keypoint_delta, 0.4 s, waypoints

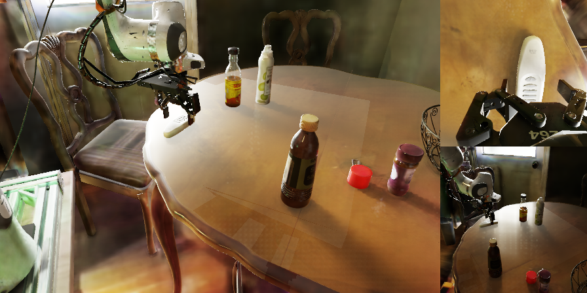R -129 463 840, 1 100 1, -88 1 47, 88. Camera 485, 0 55 83, 100 0 0

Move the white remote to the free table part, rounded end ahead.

R499507497497500499496499497
